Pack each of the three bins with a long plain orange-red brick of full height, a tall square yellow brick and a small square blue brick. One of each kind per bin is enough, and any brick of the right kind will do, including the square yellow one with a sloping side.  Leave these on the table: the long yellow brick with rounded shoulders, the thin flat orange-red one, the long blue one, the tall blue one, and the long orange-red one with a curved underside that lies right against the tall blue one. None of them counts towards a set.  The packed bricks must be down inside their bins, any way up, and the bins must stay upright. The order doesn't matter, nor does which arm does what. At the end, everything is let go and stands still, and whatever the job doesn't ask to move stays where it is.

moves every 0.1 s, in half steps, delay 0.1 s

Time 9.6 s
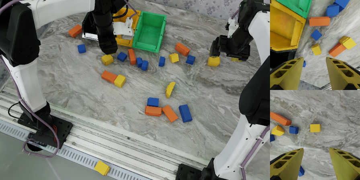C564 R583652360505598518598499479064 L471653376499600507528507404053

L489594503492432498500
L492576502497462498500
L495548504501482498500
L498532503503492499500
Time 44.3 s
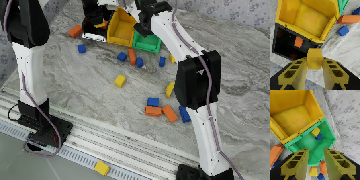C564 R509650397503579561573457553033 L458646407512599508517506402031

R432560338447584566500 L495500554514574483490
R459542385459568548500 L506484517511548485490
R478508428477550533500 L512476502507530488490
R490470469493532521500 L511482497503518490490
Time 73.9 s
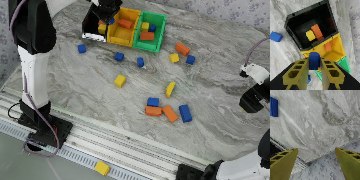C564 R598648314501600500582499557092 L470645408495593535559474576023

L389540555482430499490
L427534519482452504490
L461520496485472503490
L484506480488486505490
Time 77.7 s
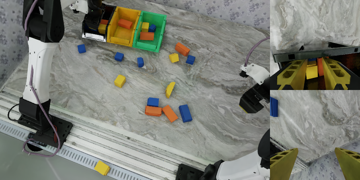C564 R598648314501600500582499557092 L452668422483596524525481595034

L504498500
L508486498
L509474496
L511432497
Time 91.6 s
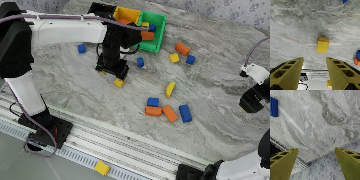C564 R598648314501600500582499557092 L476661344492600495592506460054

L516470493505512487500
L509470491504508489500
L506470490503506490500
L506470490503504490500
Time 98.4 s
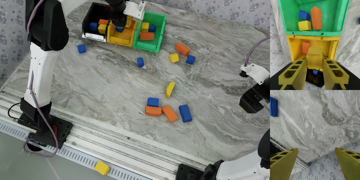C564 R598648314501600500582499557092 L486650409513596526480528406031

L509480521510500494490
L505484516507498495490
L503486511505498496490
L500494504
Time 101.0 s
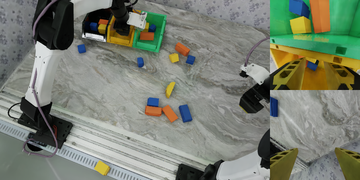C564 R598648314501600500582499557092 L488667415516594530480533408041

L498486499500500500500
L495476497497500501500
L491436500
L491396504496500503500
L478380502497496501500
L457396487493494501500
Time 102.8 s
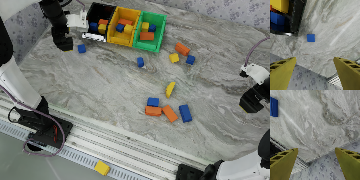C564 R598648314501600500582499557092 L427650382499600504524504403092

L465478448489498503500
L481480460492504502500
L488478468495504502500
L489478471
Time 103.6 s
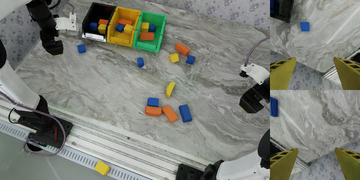C564 R598648314501600500582499557092 L421648376498600500527501404092

L497496489
L498500495
hold
hold
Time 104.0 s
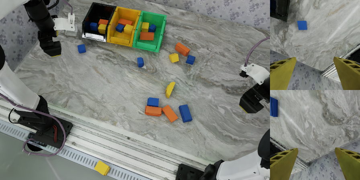C564 R598648314501600500582499557092 L421647373498600498526499404092

hold
hold
hold
hold
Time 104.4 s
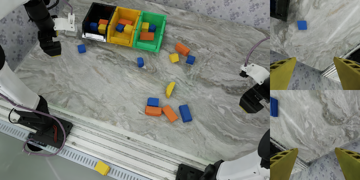C564 R598648314501600500582499557092 L421647373498600498526499404092

hold
hold
hold
hold
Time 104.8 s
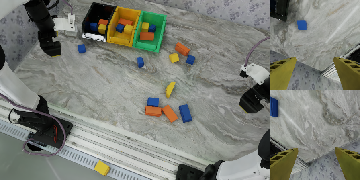C564 R598648314501600500582499557092 L420647373498600498526499404092

hold
hold
hold
hold
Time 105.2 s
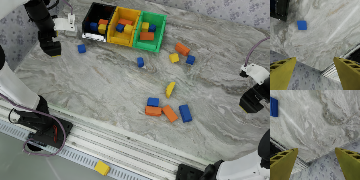C564 R598648314501600500582499557092 L420647373498600498526499404092

done
